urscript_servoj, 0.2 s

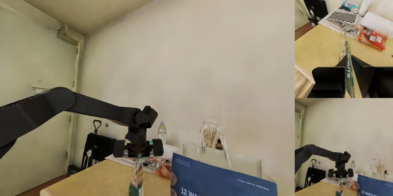R joints -13 113 101 -39 -23 -30, 519 -49 191, 65 26 -72, 41 -91 5, 8. Camera 72 -258 398, 92 37 9, 37 -93 3
servoj([-0.2252, 1.9801, 1.7598, -0.6801, -0.4065, -0.5269])
rq_move(230)

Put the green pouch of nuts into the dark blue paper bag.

servoj([-0.2087, 1.8505, 1.8688, -0.7074, -0.2582, -0.3345])
rq_move(255)
